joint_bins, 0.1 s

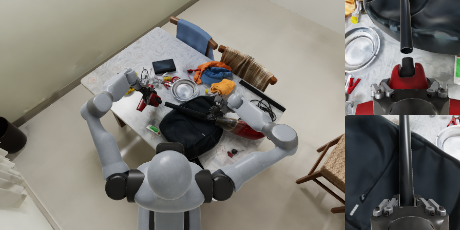R joints -129 -32 78 89 60 -20 -50, 513 -233 83, 15 48 -86, 95 -30 0, 31. L joints 131 67 -66 -57 -66 -16 59, 619 104 116, -1 -48 -88, -94 31 -15, 81. Camera -169 1 1318, 49 -1 -87, 0 -100 1

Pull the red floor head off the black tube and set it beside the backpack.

128 128 128 128 128 128 128 159 127 128 128 129 127 128 130 112
